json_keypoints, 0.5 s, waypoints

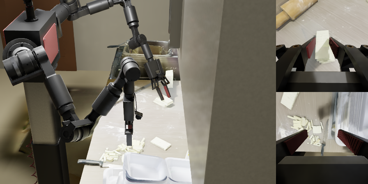R 441 -431 143, 1 2 -100, 1 -100 -2, 86. L 607 122 48, 39 -47 -79, -78 -63 -1, 42. Camera 537 -1775 1111, -4 88 -48, 100 5 0
{"right": {"points": [440.0, -433.3, 263.3, 440.7, -378.6, 144.2, 441.6, -484.2, 142.5]}, "left": {"points": [559.8, 178.7, 142.4, 583.0, 102.4, 47.6, 630.8, 141.2, 48.0]}}

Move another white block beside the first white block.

{"right": {"points": [440.0, -433.5, 263.3, 440.7, -378.8, 144.2, 441.6, -484.3, 142.5]}, "left": {"points": [560.3, 178.4, 150.8, 585.3, 103.6, 56.0, 629.3, 139.3, 56.4]}}
